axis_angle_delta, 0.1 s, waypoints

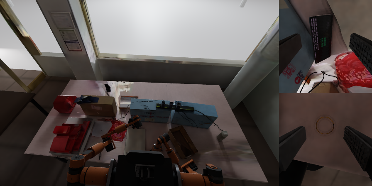R 293 -119 68, 1 2 -100, 24 -97 -1, 59. L 572 94 121, 29 3 -96, -86 46 -24, 72. Camera -95 13 1419, 66 4 -75, 6 -100 -1

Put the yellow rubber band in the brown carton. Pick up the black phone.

right position: -0.1 0.0 -0.7; rotation: -0.79 0.42 0.44 0.4; gripper: 5.8
left position: 1.8 -1.2 -3.0; rotation: 0.32 0.54 0.78 0.5
